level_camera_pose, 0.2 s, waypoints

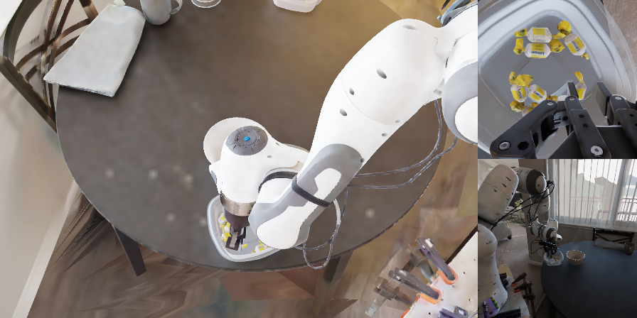R 1 1041 445, -3 99 -10, -28 -11 -95, 26. Camera 1082, 0 85 53, 100 0 0
R500760361497599490472489405026

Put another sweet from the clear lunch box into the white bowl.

R499765362498600492472491404026
